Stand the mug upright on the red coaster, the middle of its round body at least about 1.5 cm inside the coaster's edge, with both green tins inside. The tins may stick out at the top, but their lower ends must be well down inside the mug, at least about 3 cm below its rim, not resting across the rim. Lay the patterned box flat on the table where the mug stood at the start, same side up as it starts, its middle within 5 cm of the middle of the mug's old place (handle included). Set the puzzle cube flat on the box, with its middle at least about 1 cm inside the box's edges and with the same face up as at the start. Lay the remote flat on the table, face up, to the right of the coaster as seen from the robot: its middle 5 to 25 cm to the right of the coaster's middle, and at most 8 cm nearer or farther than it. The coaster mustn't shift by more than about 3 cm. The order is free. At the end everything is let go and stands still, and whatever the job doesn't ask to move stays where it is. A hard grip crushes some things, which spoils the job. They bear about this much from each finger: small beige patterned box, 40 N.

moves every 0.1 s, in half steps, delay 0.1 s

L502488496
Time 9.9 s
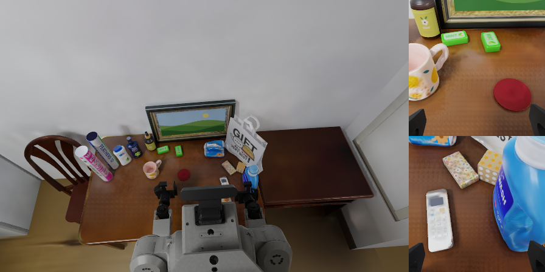C557 R554827364493563577600503507089e559808214 L435827376497538593600498504089e448814218

L502474487
L512472505494510500500
L520476525490518498500
L519488542487530501495
L514494549487538501495e384520574
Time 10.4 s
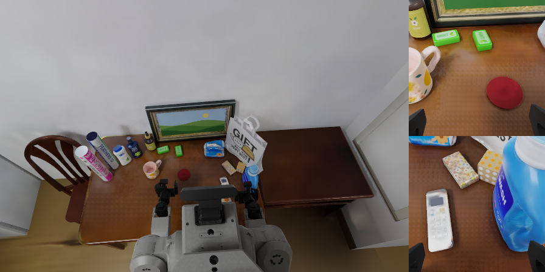C557 R554827364493563577600503507089e559808214 L439823380508543590600497493087e440815223

L508506544483546505500e354508580
L506510543481552506500e338496589
L510512544483560508500e323480602
L509512549481566509500e311464619
L504514550481574512500e301446635
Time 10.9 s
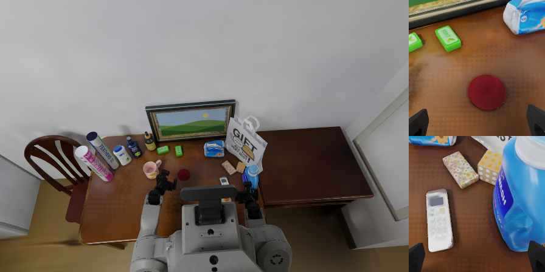C557 R554827364493563577600503507089e559808214 L442825388535553577592497460084e414816240

L501516555482580513500e299428656
L497516559482586516494e304414674
L491514562482590519494e320402689
L484514563483590523500e341398697
L477510561486584523500e370400687
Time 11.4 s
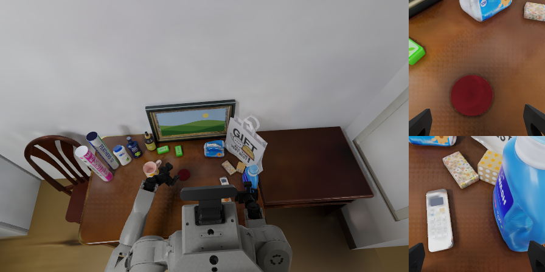C557 R554827364493563577600503507089e559808214 L447829395558560554570497428079e391809260

L473510551486572523500e396410663
L469510549487570525500e415414657
L466506544489558523500e435426634
L469504544489558523500e452432632
L471502537492548521500e466442611
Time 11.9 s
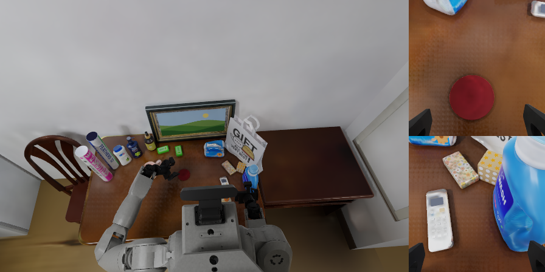C557 R554827364493563577600503507089e559808214 L447832401566568530543498410079e380799281

L477502537493548522500e478448611
L480498534496540520500e486458593
L487498536496540520500e499462595
L493494531498532515500e503470575
L498494534499532520495e510472577
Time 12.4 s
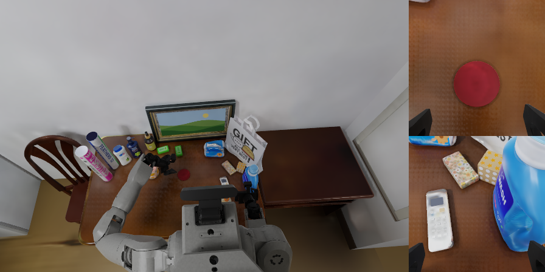C557 R554827364493563577600503507089e559808214 L444834406561579508515498401079e378792299

L501492528501524516495
L510494532502532517500
L508504530501544526500
L508510539504550534500
L513496547511554536500e535460593
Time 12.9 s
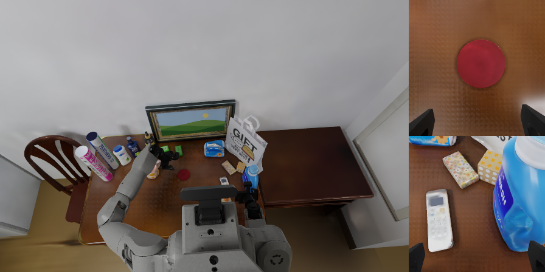C557 R554827364493563577600503507089e559808214 L443838412543590491485497401074e381785315

L511492552515554538500e532454587
L510496550518554538500e528456577
L509498549521554538500e528462564
L510498544524550535500
L512498540524548530500
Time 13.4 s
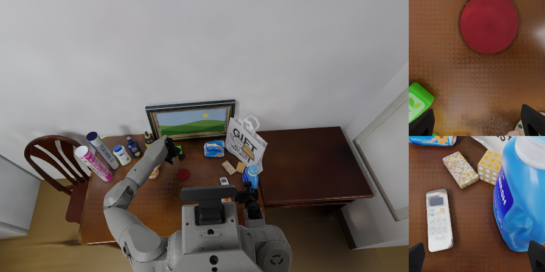C557 R554827364493563577600503507089e559808214 L443838423506600495443499418074e387777330

L512504537526548525500
L514510530527548524500
L512510532530548521500
L512512532530550519500
L508516539528548513500
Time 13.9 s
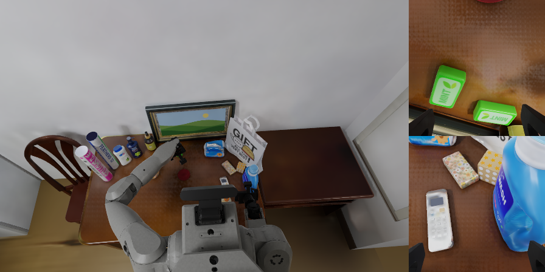C557 R554827364493563577600503507089e559808214 L445842433488596523413501451074e388774334

L500518545526548511500
L499536547521536508500
L496556544512524505500
L497554527504510502500
L509544510
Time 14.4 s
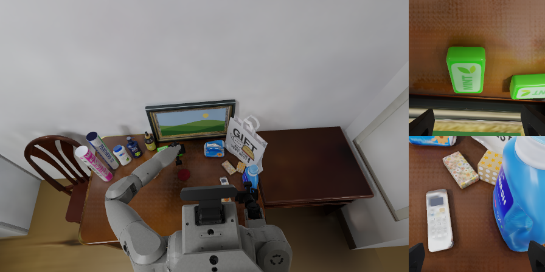C557 R554827364493563577600503507089e559808214 L442851445490590542402500478074e389773335

L516522499
L514510495
L509506495
L507504496
L507504496
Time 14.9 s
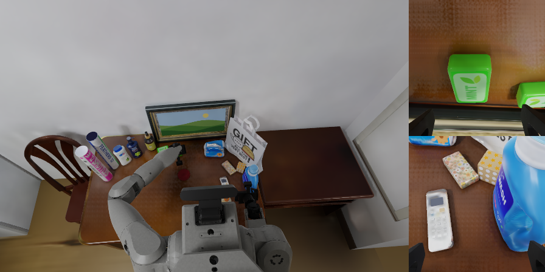C557 R554827364493563577600503507089e559808214 L444853446492590542402501478074e391775335

L504502496
L504502496
L500504497
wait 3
L508520503
L517540507501500499500
L516560509
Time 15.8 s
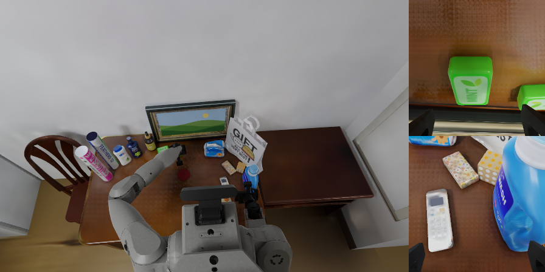C557 R554827364493563577600503507089e559808214 L445855447492590543403502478074e393776336

L511574509
L502558509
L501536507
L504514504499500499460
L501502504500500500460
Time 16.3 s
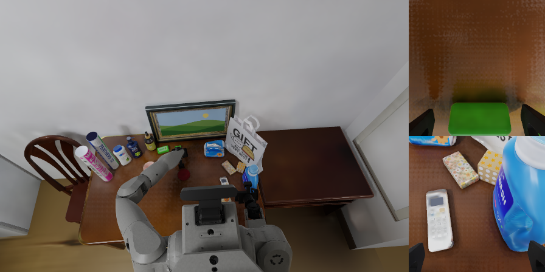C557 R554827364493563577600503507089e559808214 L446868448492591542402501478060e399780337

L503498503501500499473
L503498503501500499487
L501498501500500500487
L501498501500500500487
L503486500
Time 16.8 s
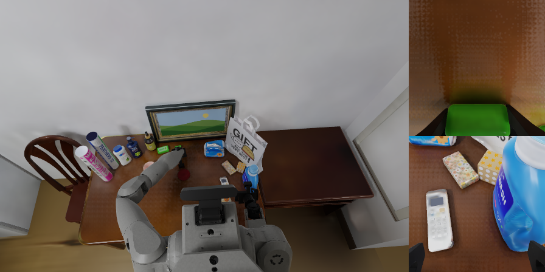C557 R554827364493563577600503507089e559808214 L446868448492590542402502478047e399779337

L500474500
L499444496496496498490
L489418494492490497490
L481410490482478492490
L474418483474470491490
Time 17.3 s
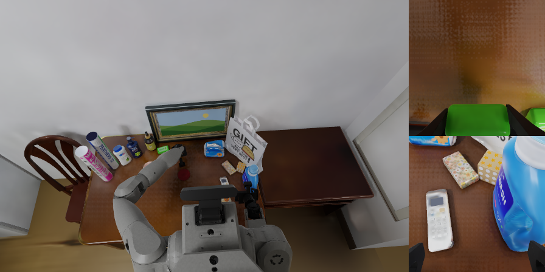C557 R554827364493563577600503507089e559808214 L446856444492594533405502470047e396777337

L474436475468466488490
L476448470467464484490
L472454469466462480490e496500498
L465456470467460478490e490498495
L461460468467460476490
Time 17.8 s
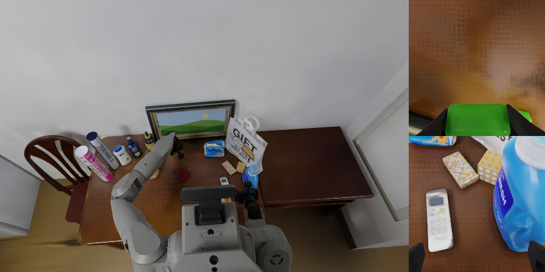C557 R554827364493563577600503507089e559808214 L441840438502600502421503439047e394774338

L457464464469460474490
L452464465472458472490
L448464466473458470490
L447470465475460469490e446482470
L447472465476460468490e441480464
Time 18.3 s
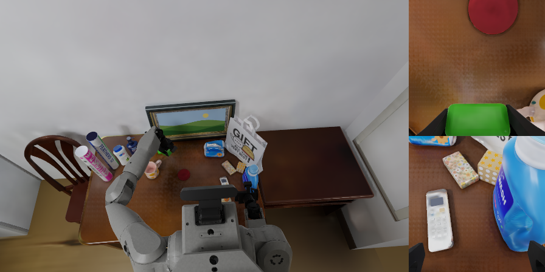C557 R554827364493563577600503507089e559808214 L433830428533593482448503415047e387773333

L438468467481460466490
L436462471484458464490
L438472467485458462490
L441482461486460464490
L443488460489462461490e439496420
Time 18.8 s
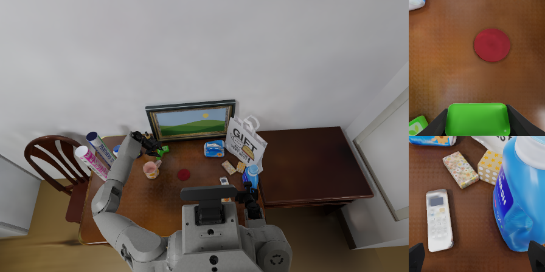C557 R554827364493563577600503507089e559808214 L421821422568573490482502402047e373771320

L441486461492460461490e439494415
L426484462495462464490
L423480462500462465490
L424510458500474473490
L427530455500482482490
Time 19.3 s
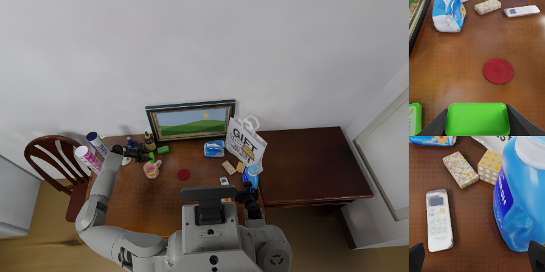C557 R554827364493563577600503507089e559808214 L406815415588546513514502401047e363772303

L455540473499490493490
L481538488
L500514500
L504498504
L500496503
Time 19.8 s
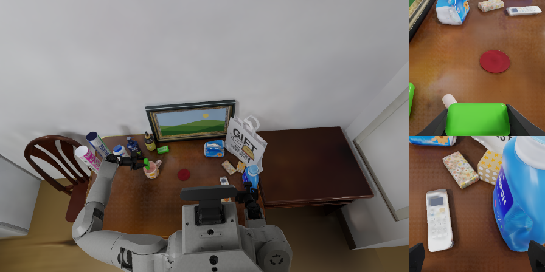C557 R554827364493563577600503507089e559808214 L400823410588544516518500402047e361773297

L499496501
L500496503
L499496501
L499496501
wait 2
L510512505501504499490
L516524509504506499490
L521546508
L520566501500502497490
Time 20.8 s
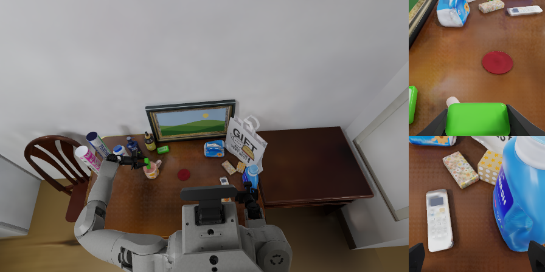C557 R554827364493563577600503507089e559808214 L402825412589542516516503401047e364775299

L514572498
L511574498497500497490
L510562496
L507556496
L504534496499502499514
